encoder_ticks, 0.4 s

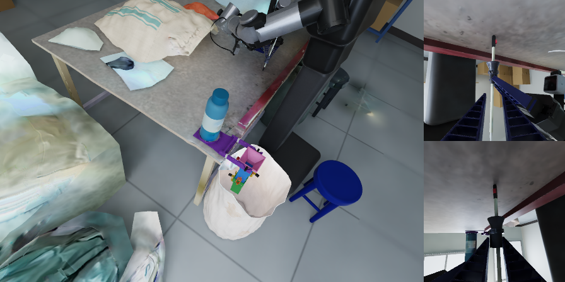R joints -40 -40 51 -87 -100 70 1, 220 -8 105, -38 62 -68, -86 -50 2, 22. L joints -51 32 -48 -59 108 92 21, 252 29 135, -58 -58 -57, 71 -70 0, 27. Camera -246 1158 868, 29 -51 -81, -72 -67 17
1594,1597,2625,1062,911,2848,2064,22,1465,2409,1505,1380,3282,3097,2283,27

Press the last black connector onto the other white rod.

1595,1600,2626,1070,912,2847,2059,0,1452,2420,1471,1380,3313,3079,2290,28
